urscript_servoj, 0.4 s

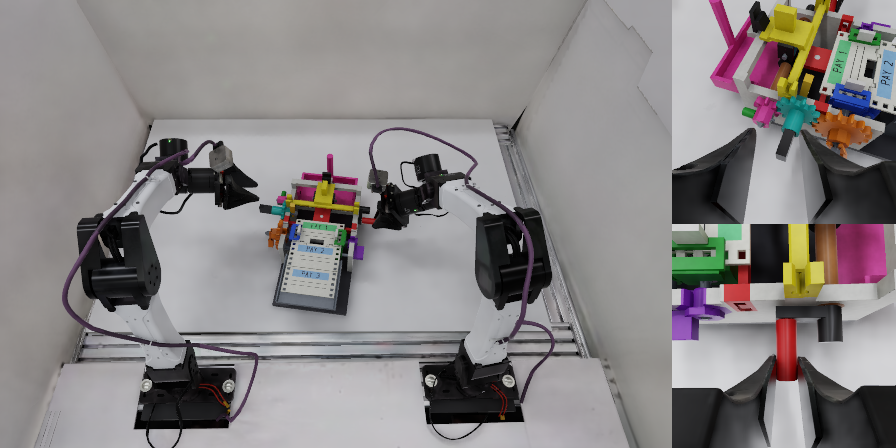R joints 10 106 71 -31 -50 -58, 369 -121 88, 12 80 -58, 99 -16 -2, 15. L joints 2 107 79 -34 74 60, 407 174 173, 19 -95 -24, -98 -19 -1, 37. Camera -170 -14 946, 53 -1 -85, -1 -100 0
servoj([0.1799, 1.8482, 1.2411, -0.5349, -0.8733, -1.0108]) # right
rq_move(213) # right
servoj([0.0428, 1.8595, 1.3860, -0.5863, 1.2862, 1.0517]) # left
rq_move(154) # left

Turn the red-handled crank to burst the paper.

servoj([0.1673, 1.8634, 1.3562, -0.6305, -0.8821, -1.0227]) # right
rq_move(255) # right
rq_move(153) # left
